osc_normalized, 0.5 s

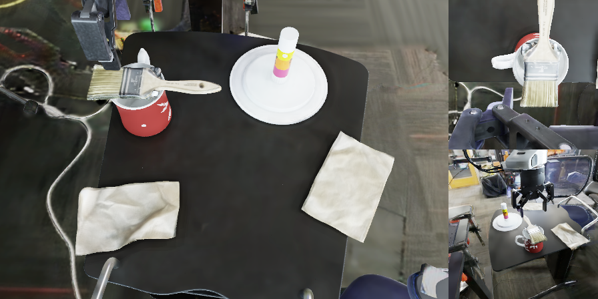R 479 -91 193, 0 -2 -100, 100 2 0, 88. Camera 822 62 560, -45 0 -90, -3 100 1

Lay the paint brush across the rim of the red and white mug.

[0.000, 0.004, 0.004, 0.000, 0.000, 0.000, -1.00]
